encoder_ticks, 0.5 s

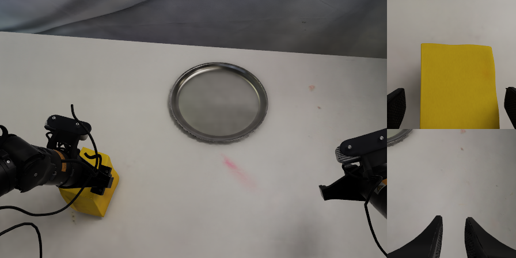R joints -6 60 -34 -1 26 -25, 283 -329 182, 68 -7 -73, 21 -93 29, 20. L joints -24 82 -44 7 38 -17, 272 188 116, 35 -7 -93, -24 -97 -1, 91. Camera 9 -47 734, 52 3 -85, 6 -100 0
1977,2730,1660,2034,2349,1760,20,1770,2983,1549,2129,2485,1854,91

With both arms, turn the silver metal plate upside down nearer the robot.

2037,2830,1614,2013,2305,1656,20,1778,2966,1415,2073,2590,1873,83
